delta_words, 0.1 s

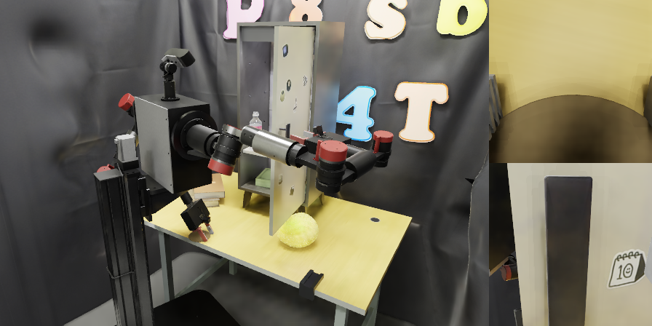R 195 346 1222, -70 -7 71, 71 0 70, 69. L -168 886 1455, 48 86 -17, -34 0 -94, 60. Camera 902, 0 34 94, 100 0 0

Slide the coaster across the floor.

R right 0 open 1 L left 14 away 5 tipaway 0 close 1
